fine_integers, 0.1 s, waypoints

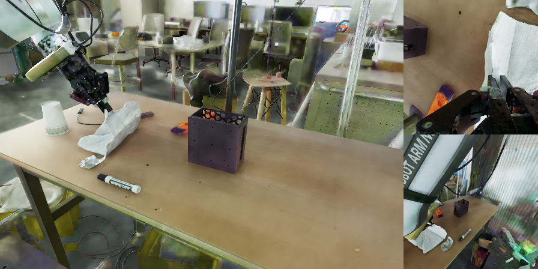R 519 209 119, 20 -50 -84, -33 78 -54, 9. Camera 62 -360 388, 78 43 -45, 50 -87 2
51912,20877,11927,-5725,28659,-8407,859

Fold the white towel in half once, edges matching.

50648,24944,9998,-5211,27580,-10792,13
